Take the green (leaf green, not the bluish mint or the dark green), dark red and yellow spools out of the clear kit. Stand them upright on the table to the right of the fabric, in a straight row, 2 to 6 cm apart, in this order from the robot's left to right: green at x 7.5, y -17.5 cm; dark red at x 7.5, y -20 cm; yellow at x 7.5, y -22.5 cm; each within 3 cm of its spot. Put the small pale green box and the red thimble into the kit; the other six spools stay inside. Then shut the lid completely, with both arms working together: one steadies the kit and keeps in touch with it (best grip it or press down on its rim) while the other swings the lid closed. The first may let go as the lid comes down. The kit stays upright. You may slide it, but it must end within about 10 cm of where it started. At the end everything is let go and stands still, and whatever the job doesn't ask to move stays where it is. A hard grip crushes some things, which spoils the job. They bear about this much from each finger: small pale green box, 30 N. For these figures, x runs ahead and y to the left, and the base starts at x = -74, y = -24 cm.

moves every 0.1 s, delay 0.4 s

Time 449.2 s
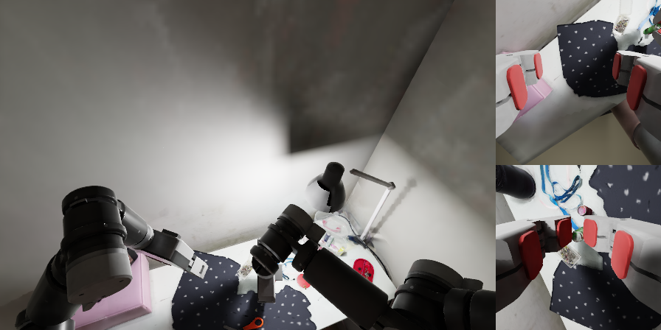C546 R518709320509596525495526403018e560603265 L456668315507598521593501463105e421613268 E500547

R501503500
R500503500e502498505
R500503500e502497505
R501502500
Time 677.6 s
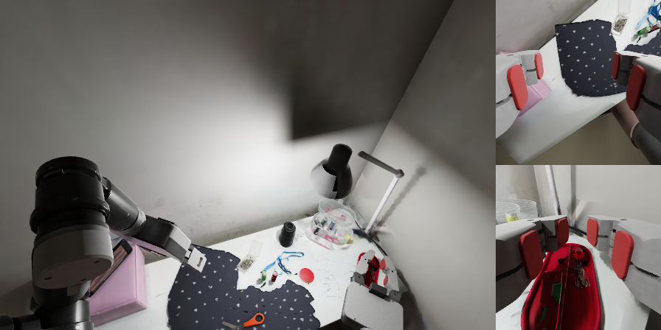C546 R617704337548519586587499451030e584627240 L460657316507598520593501464105e432608275 E500547

hold
hold
hold
hold
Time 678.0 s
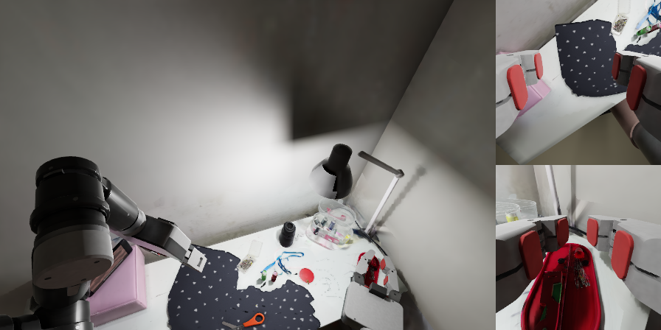C546 R617704337548519586587499451030e584627240 L460657316507598520593501464105e432608275 E500547

hold
hold
hold
hold
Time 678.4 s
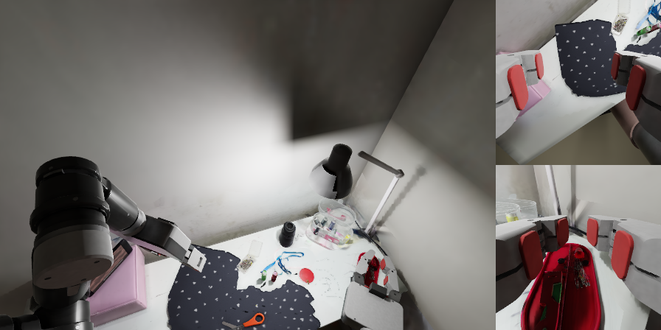C546 R617704337548519586587499451030e584627240 L460657316507598520593501464105e432608275 E500547

hold
hold
hold
hold
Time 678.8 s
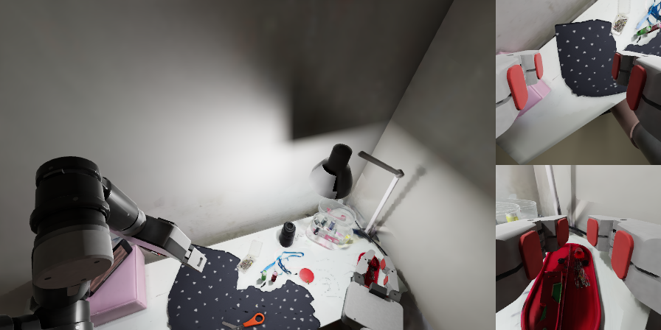C546 R617704337548519586587499451030e584627240 L460657316507598520593501464106e432608275 E500547

hold
hold
hold
hold
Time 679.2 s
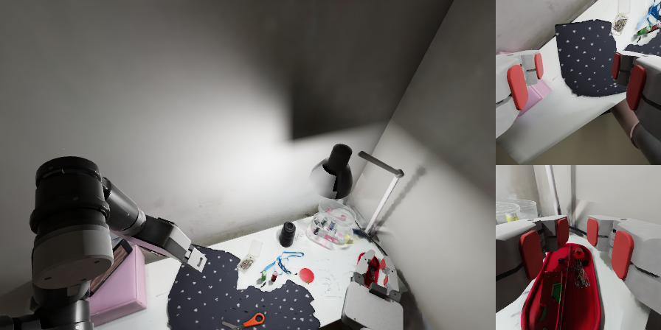C546 R617704337548519586587499451030e584627240 L460657316507598520593501464105e432608275 E500547

hold
hold
hold
hold
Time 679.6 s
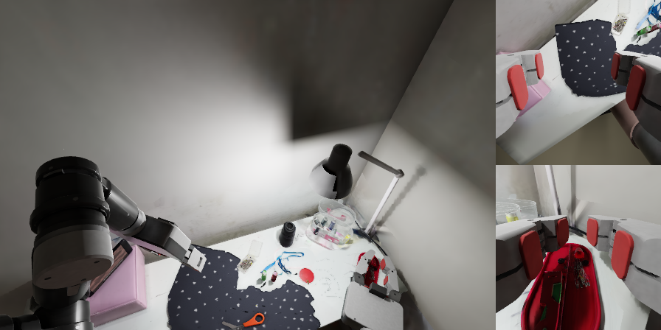C546 R617704337548519586587499451030e584627240 L460657316507598520593501464105e432608275 E500547

hold
hold
hold
hold
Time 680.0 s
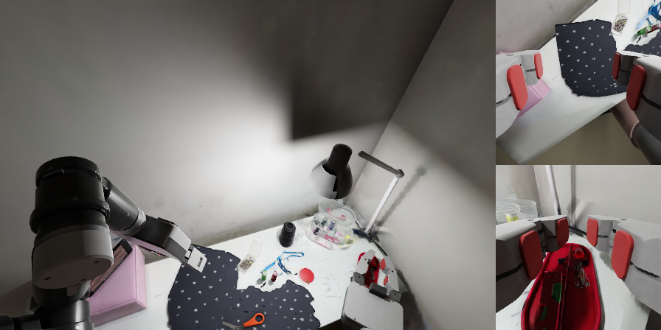C546 R617704337548519586587499451030e584627240 L460657316507598520593501464106e432608275 E500547

hold
hold
hold
hold
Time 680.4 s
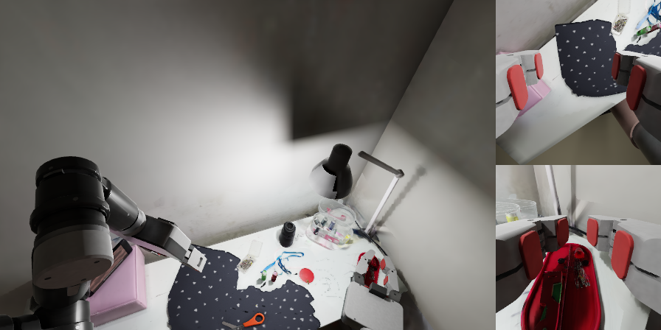C546 R617704337548519586587499451030e584627240 L460657316507598520593501464105e432608275 E500547

hold
hold
hold
hold
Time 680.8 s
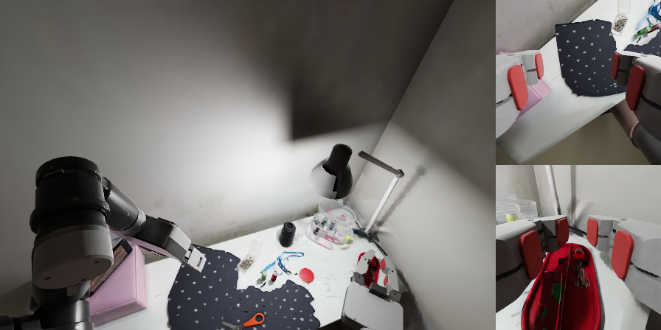C546 R617704337548519586587499451030e584627240 L460657316507598520593501464105e432608275 E500547

hold
hold
hold
hold
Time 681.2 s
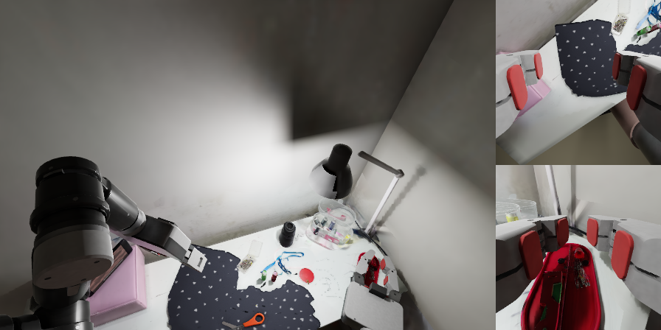C546 R617704337548519586587499451030e584627240 L460657316507598520593501464106e432608275 E500547

hold
hold
hold
hold
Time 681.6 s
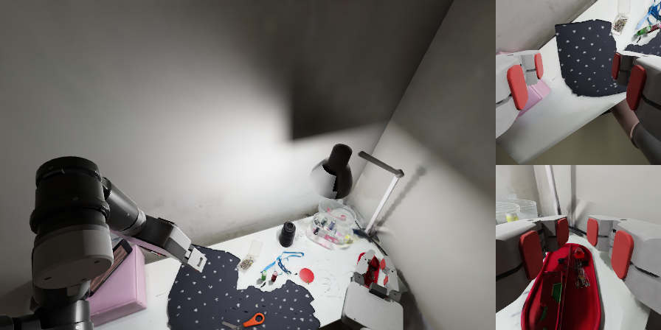C546 R617704337548519586587499451030e584627240 L460657316507598520593501464104e432608275 E500547

hold
hold
hold
hold
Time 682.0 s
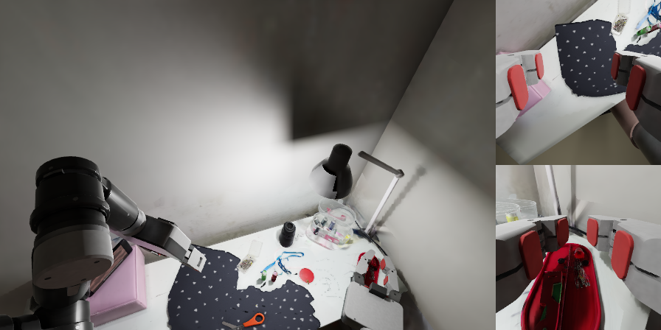C546 R617704337548519586587499451030e584627240 L460657316507598520593501464105e432608275 E500547

hold
hold
hold
hold
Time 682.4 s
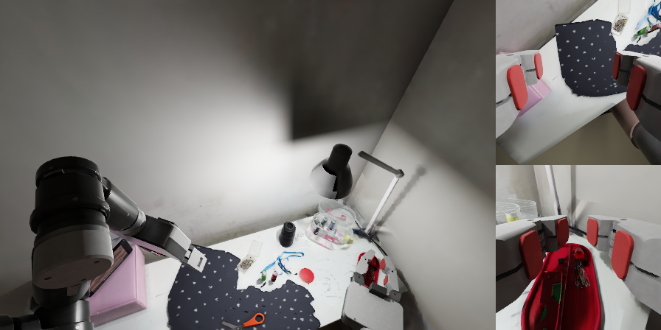C546 R617704337548519586587499451030e584627240 L460657316507598520593501464105e432608275 E500547

hold
hold
hold
hold
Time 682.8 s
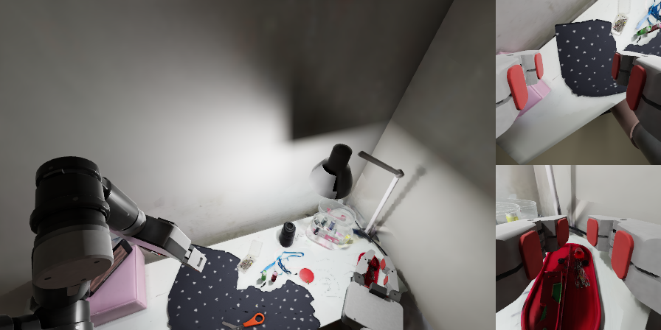C546 R617704337548519586587499451030e584627240 L460657316507598520593501464104e432608275 E500547

hold
hold
hold
hold
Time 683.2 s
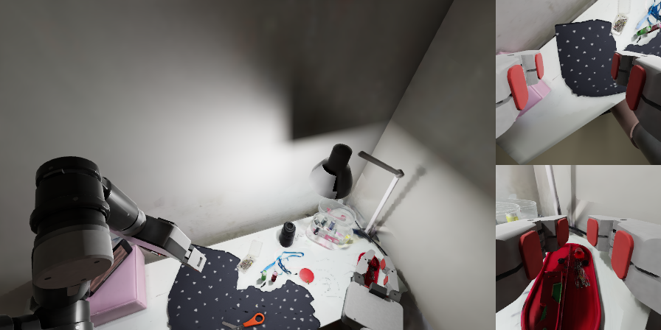C546 R617704337548519586587499451030e584627240 L460657316507598520593501464105e432608275 E500547

hold
hold
hold
hold
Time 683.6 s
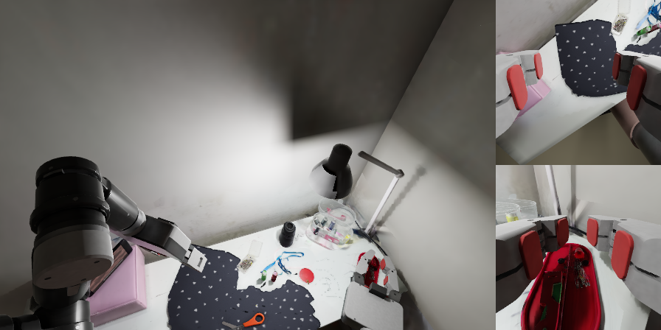C546 R617704337548519586587499451030e584627240 L460657316507598520593501464106e432608275 E500547

hold
hold
hold
hold
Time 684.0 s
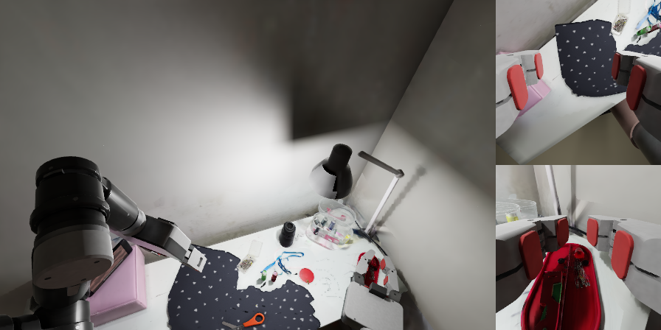C546 R617704337548519586587499451030e584627240 L460657316507598520593501464105e432608275 E500547

hold
hold
hold
hold
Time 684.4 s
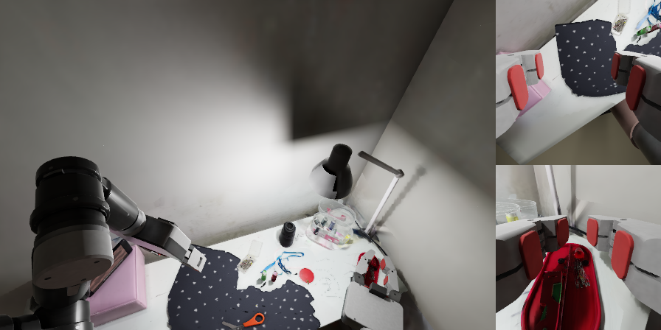C546 R617704337548519586587499451030e584627240 L460657316507598520593501464105e432608275 E500547

hold
hold
hold
hold
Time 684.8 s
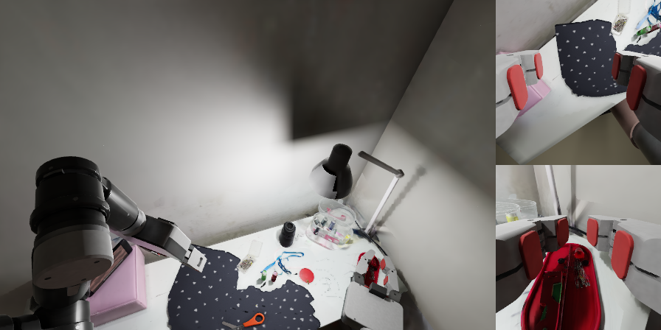C546 R617704337548519586587499451030e584627240 L460657316507598520593501464106e432608275 E500547

hold
hold
hold
hold
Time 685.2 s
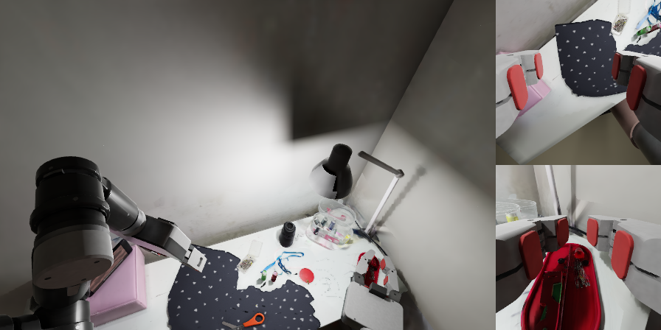C546 R617704337548519586587499451030e584627240 L460657316507598520593501464105e432608275 E500547

hold
hold
hold
hold
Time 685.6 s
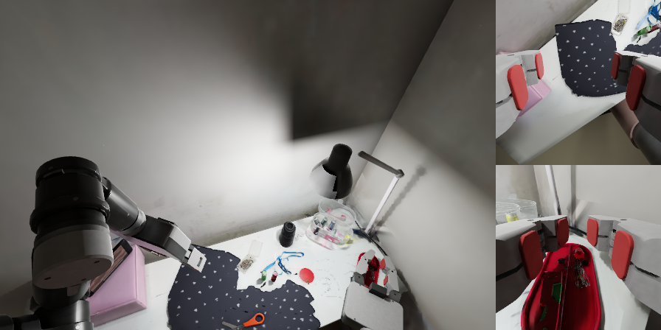C546 R617704337548519586587499451030e584627240 L460657316507598520593501464105e432608275 E500547

hold
hold
hold
hold
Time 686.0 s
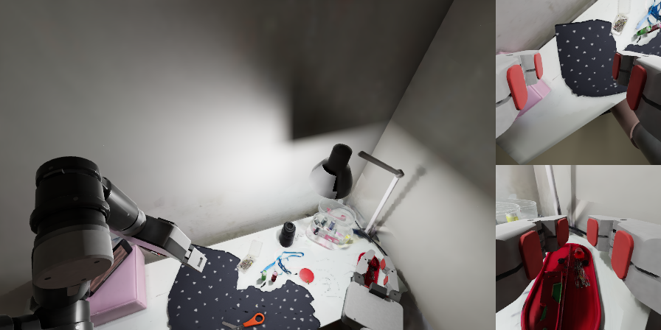C546 R617704337548519586587499451030e584627240 L460657316507598520593501464105e432608275 E500547

hold
hold
hold
hold
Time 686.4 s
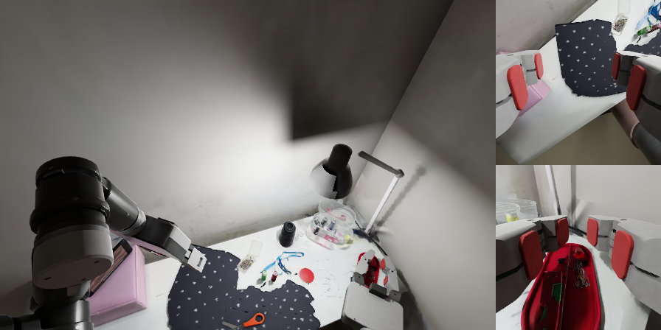C546 R617704337548519586587499451030e584627240 L460657316507598520593501464105e432608275 E500547

hold
hold
hold
hold
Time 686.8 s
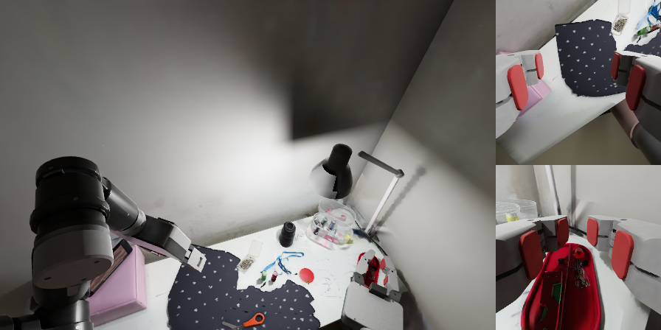C546 R617704337548519586587499451030e584627240 L460657316507598520593501464105e432608275 E500547

hold
hold
hold
hold
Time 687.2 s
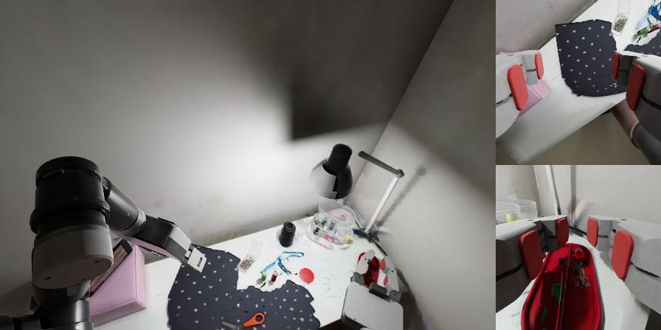C546 R617704337548519586587499451030e584627240 L460657316507598520593501464105e432608275 E500547

hold
hold
hold
hold
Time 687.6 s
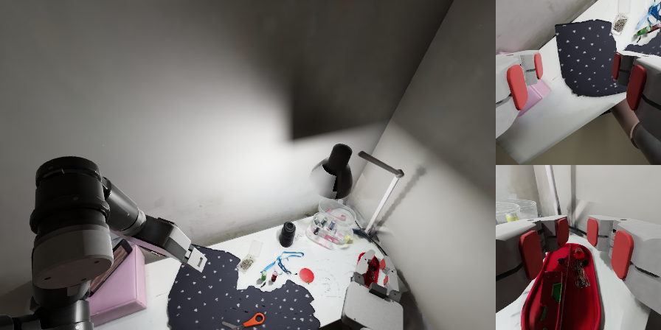C546 R617704337548519586587499451030e584627240 L460657316507598520593501464105e432608275 E500547

hold
hold
hold
hold
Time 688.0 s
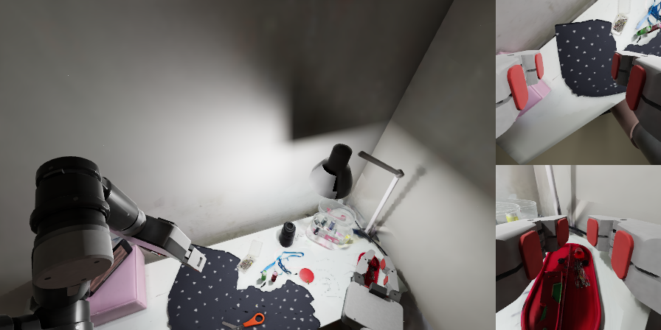C546 R617704337548519586587499451030e584627240 L460657316507598520593501464104e432608275 E500547

hold
hold
hold
hold
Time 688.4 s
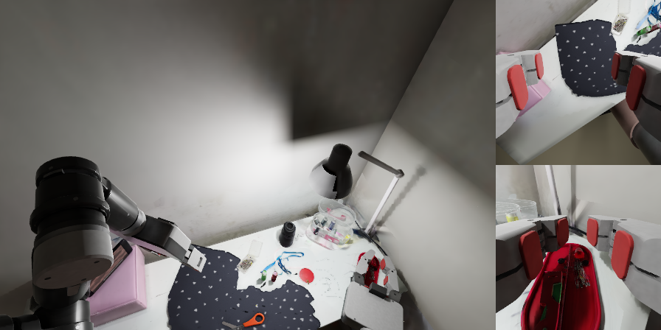C546 R617704337548519586587499451030e584627240 L460657316507598520593501464105e432608275 E500547

hold
hold
hold
hold
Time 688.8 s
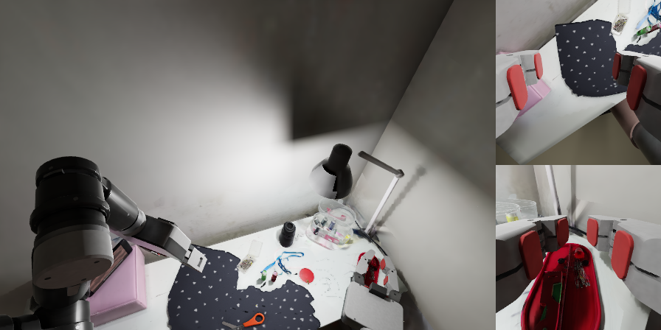C546 R617704337548519586587499451030e584627240 L460657316507598520593501464105e432608275 E500547

hold
hold
hold
hold
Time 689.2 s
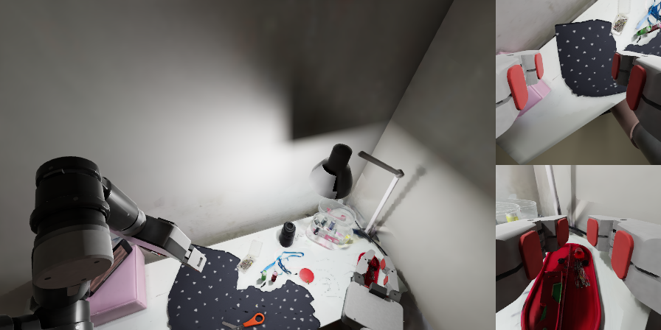C546 R617704337548519586587499451030e584627240 L460657316507598520593501464104e432608275 E500547

hold
hold
hold
hold
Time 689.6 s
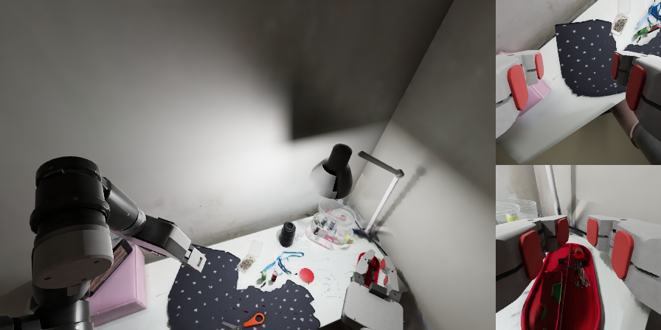C546 R617704337548519586587499451030e584627240 L460657316507598520593501464105e432608275 E500547

R500503499
R500505500
R500505500
R501504499
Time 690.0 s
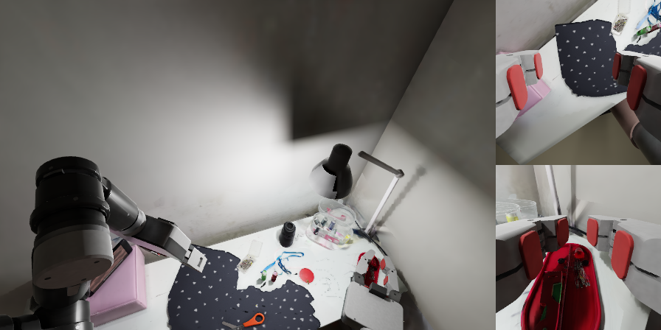C546 R617704337548519586587499451030e584627240 L460657316507598520593501464105e432608275 E500547

R500505499501500501500
R500503500
R501503500
R500503499
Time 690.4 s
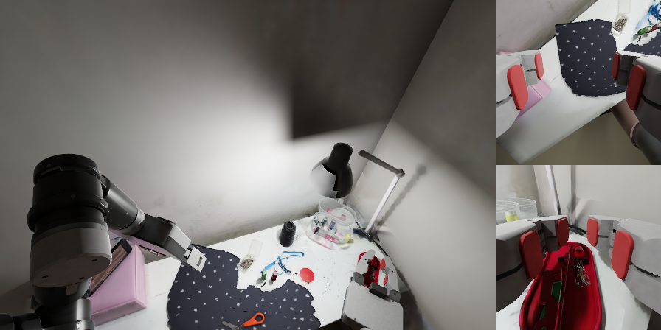C546 R617704337548519586587499451030e584627241 L460656316507598520593501463104e432607275 E500547

R500503499
R500503500
R500504500
R500503500
